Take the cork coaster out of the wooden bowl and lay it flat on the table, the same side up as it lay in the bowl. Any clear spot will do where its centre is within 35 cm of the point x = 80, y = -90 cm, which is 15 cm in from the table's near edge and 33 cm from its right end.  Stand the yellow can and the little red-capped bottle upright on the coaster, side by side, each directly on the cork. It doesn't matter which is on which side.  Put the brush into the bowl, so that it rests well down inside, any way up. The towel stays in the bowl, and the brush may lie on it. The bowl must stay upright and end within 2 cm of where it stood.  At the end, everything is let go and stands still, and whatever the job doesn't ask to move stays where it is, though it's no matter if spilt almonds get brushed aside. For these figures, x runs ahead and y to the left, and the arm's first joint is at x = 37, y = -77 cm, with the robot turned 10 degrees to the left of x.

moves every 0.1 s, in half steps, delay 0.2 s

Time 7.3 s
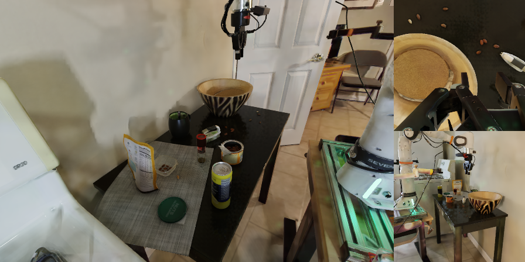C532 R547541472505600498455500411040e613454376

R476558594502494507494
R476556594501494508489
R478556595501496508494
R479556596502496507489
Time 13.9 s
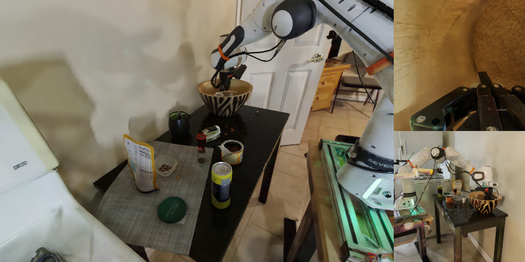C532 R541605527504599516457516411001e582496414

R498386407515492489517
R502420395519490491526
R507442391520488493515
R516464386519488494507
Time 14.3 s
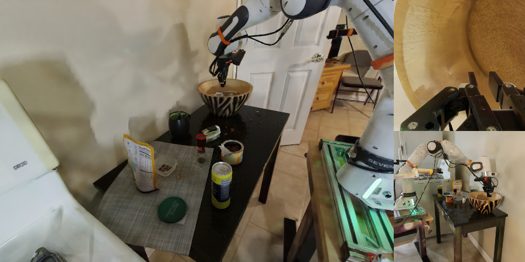C532 R536584520505597524463525410032e584482404

R523476383519490494500
R527484406512494497500
R526490410511496498500
R526492420510496500500
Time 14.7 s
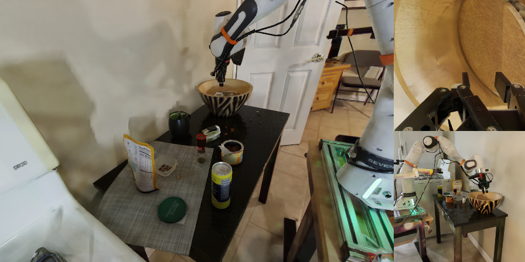C532 R534581509506594535471535411039e586473393

R526492427510498500500
R523492435507498500500
R521492441507500500500
R520492448506500499500
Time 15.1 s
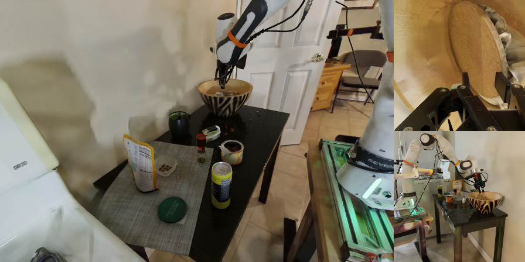C532 R535581501505592539474539412039e588468388

R520492453506500499500
R517492456
R518492459504500501500
R517492460
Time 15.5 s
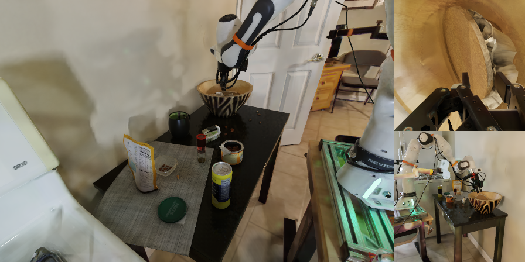C532 R536581497505591542476542412039e589466385

R515492462504500501500
R516492467
R516490472
R515490476
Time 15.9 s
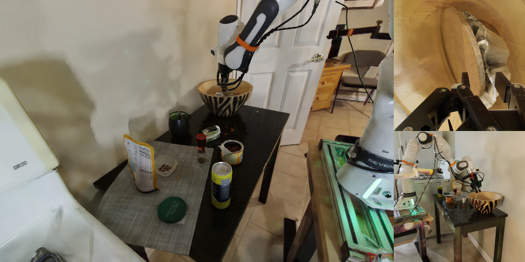C532 R536581494505590544478543413039e590465383

R514490481
R514490481
R514492481
R513492482
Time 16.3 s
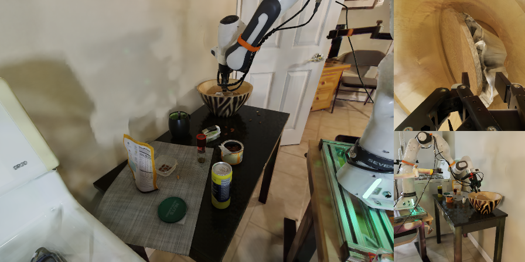C532 R536581493504590544478544413039e590464382

R508494486
R505496494
hold
hold
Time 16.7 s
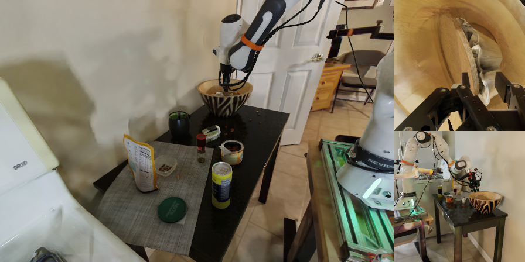C532 R538580491504590544477544413039e592463381

R498502503
R496502505
R496502505
R496502505
R496502505
R496502505
R496502505
R496502505
R496502505
R496502505
R498502503
R498502503
hold
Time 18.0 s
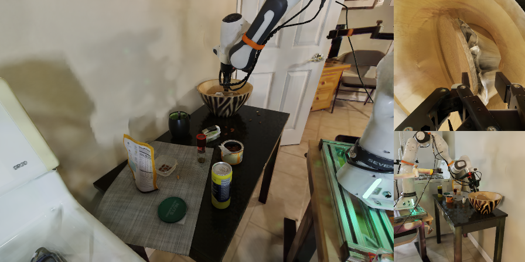C532 R538580491504590544476544413039e593462381

hold
hold
hold
hold
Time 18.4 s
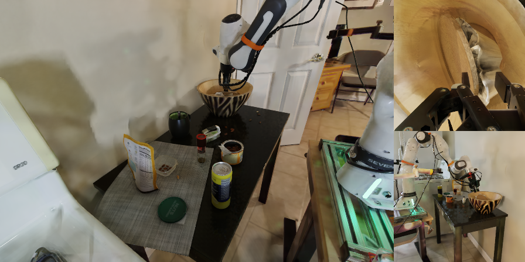C532 R538580491505590544477544413039e592463381

R502508507500488497500
R503516512499476494500
R505526521497462490500
R508532526497456488500
R508534526497464490500
R505530524498474493500
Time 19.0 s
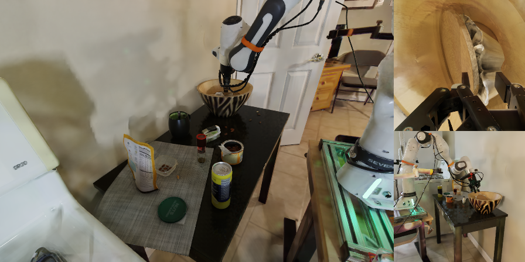C532 R538583493502589545490545411039e592464383

R500526520497484498500
R497522515498490499500
R495520514497492500500
R496518512497494500500
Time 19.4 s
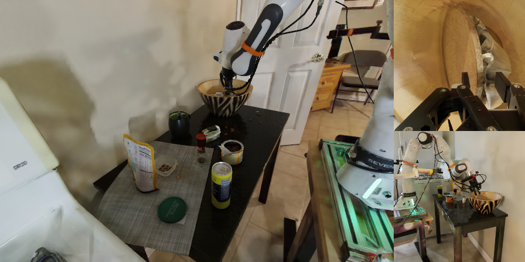C532 R539587496501590544499544410039e591466386

R498518513
R499516514
R501512513
R500510510
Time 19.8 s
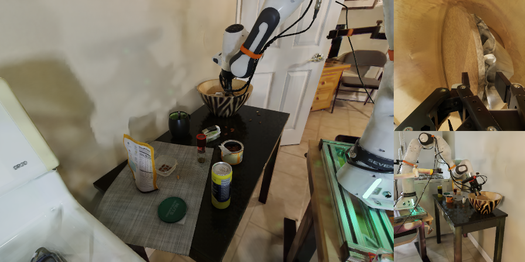C532 R538589497501590544500544410039e590467388

R501510508
R502508507
R502508507
R502508507
R502508507
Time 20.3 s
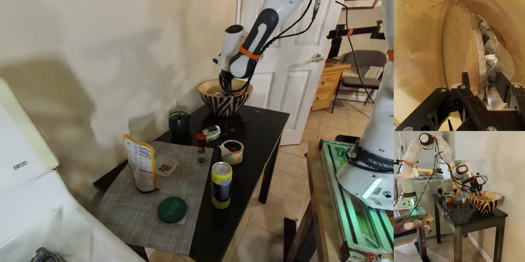C532 R538589497500590544500544410039e589468389

R504506505
R502506504
R502506504
R500506503
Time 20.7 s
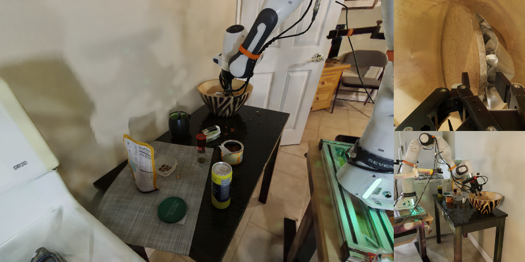C532 R538590498499590543501543410039e589468389

R500506503
R496506502
R490506503
R488506503
R490506503
R493506502
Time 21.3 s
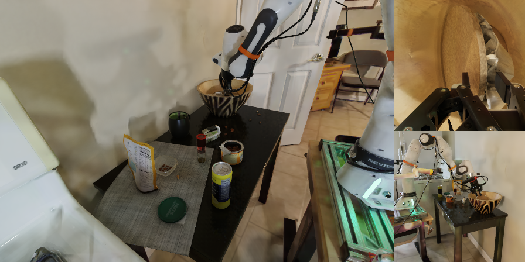C532 R538590498499590543501543410039e589468389

R496506502
R499504502
R499504502
R499504502
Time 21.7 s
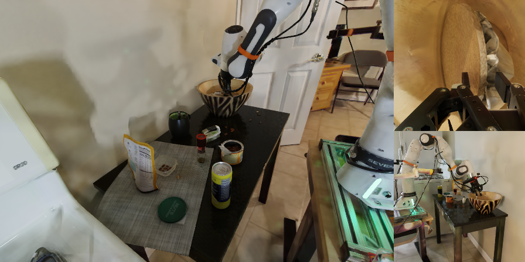C532 R537590498499590543501543410039e589468389

R499504502
R499504502
R499504502501500498461
R499504502501500498461
R500504503501500498464
R500502503501502498473
R499502504501502498474
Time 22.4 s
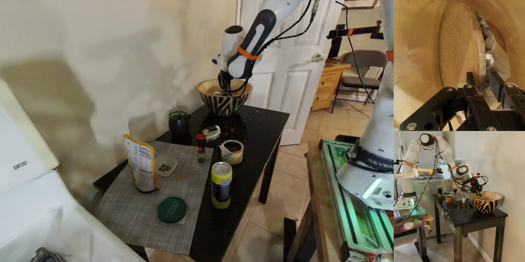C532 R537590498499590543502543410026e589468389

R499502504501502498474
R499502504501502498474
R501502506
R501502506
R499502504
R499502504
R501494506506502499490
R501488506510502500490
R502482504516502499490
R500474503520502500490
R500468503522502501490
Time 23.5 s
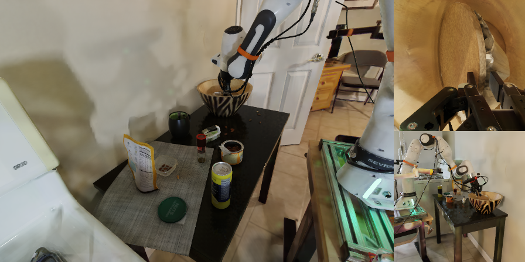C532 R537590498500589545502545411025e588469388

R500462503523502502490
R503452502530502502490
R504446501536502501478
R506430495533506502483
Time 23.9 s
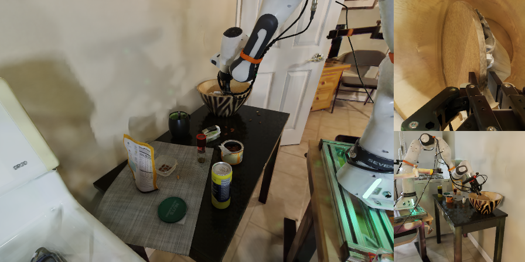C532 R536588498500585552503552415019e585469384

R505418489528510503488
R505388484518516503489
R507366480509518504489
R515354476504522505490
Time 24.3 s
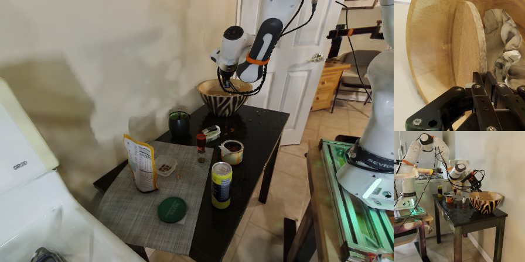C532 R535578500501576565503565424011e580469375

R517346470499524504490
R520366470495522506490
R521390468495520506490
R521436471492514507490
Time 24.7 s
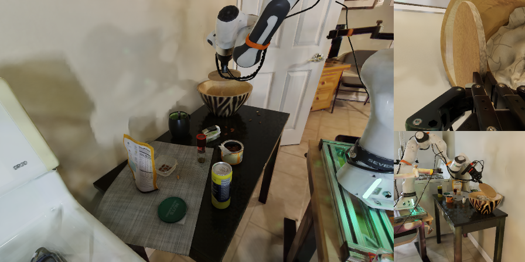C532 R534557500507571570497570429010e585463367

R522472474494510505490
R521496478492508504490
R521504481495506504490
R519506481496506502490
